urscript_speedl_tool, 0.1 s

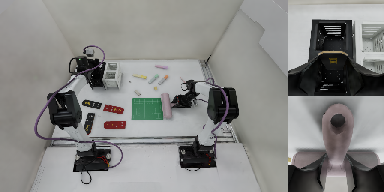R 216 828 430, -34 94 -2, 6 0 -100, 30. L -338 684 645, -1 47 89, 100 2 0, 49. Camera 852, 0 85 52, 100 0 0

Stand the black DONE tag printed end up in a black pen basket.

speedl(in_tool([0.000, -0.004, 0.001, 0.00, 0.00, 0.00]), a=5) # right
rq_move(255) # right
speedl(in_tool([0.000, 0.000, 0.000, 0.00, 0.00, 0.00]), a=5) # left
rq_move(144) # left
